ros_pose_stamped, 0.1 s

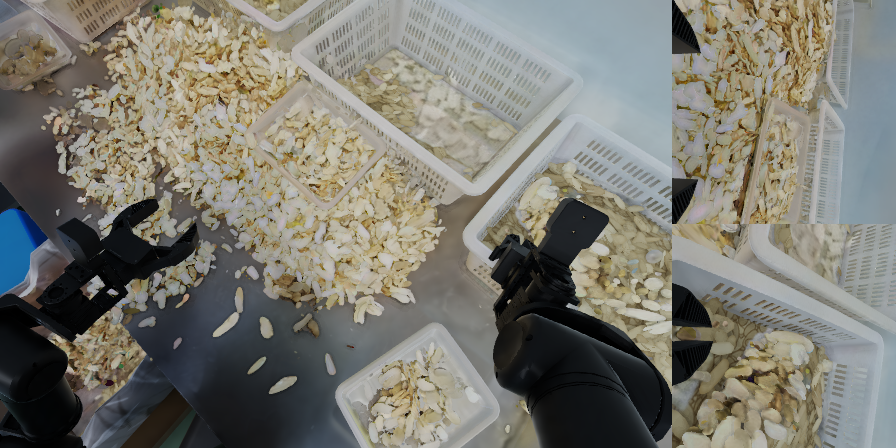R 623 -368 223, 69 -10 -72, -14 -99 1, 11. L 471 227 186, 95 -14 -29, -14 -99 2, 94. Camera 312 -155 815, 36 15 -92, 38 -93 0
right_pose: {position: {x: 0.6228, y: -0.3677, z: 0.2226}, orientation: {x: 0.925, y: -0.064, z: 0.374, w: 0.029}}
right_gripper: {position: 0.0109}
left_pose: {position: {x: 0.4712, y: 0.2269, z: 0.1863}, orientation: {x: 0.801, y: -0.051, z: 0.594, w: 0.052}}
left_gripper: {position: 0.0944}

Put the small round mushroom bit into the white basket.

right_pose: {position: {x: 0.6463, y: -0.3825, z: 0.1919}, orientation: {x: 0.924, y: -0.082, z: 0.373, w: 0.031}}
right_gripper: {position: 0.0076}
